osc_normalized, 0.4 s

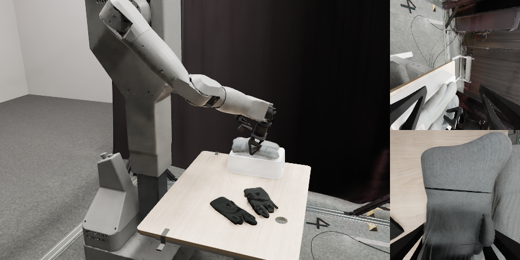R 493 145 117, -26 2 -96, 2 100 2, 75. L 441 384 203, 84 3 -54, 54 0 84, 89. Base. Camera 785 -1474 813, -33 88 -34, 94 35 0

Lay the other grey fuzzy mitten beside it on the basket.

[0.024, -0.036, -0.028, -0.018, -0.003, -0.011, -0.14, 0.000, 0.000, 0.000, 0.000, 0.000, 0.000, -0.99, 0.000, 0.000, 0.002]
